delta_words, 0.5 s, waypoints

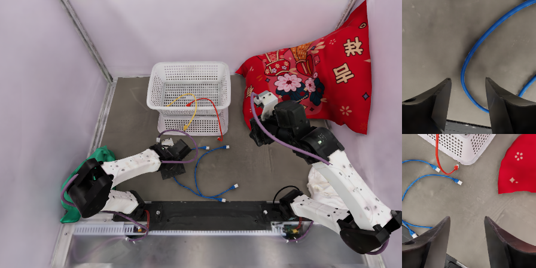R 170 673 384, -41 63 66, 85 0 53, 46. L -154 927 322, -8 95 29, 95 -1 31, 45. Camera 951, -3 87 49, 100 4 0

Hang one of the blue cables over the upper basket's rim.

R tipaway 0 open 1 L down 14 near 3 tipnear 2 close 12
